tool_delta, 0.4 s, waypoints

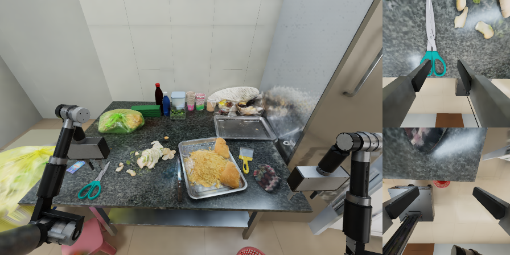R 425 571 321, 2 100 3, 100 -2 2, 82. L -424 560 452, 1 100 1, 100 -1 1, 38. Base. Head 0 37. Camera 674, 0 60 80, 100 0 0

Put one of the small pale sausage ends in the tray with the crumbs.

R500500500500500500500 L500500500500500500499 B506494500
